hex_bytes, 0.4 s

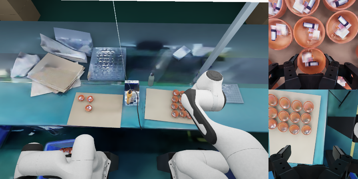R 342 837 335, -2 100 -2, -1 -2 -100, 85. L -610 1511 5, 0 100 0, 100 0 0, 51. Camera 1141, 0 88 47, 100 0 0

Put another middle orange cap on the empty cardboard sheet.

8008008008008008000048417D946E7FF80C8ACDDF
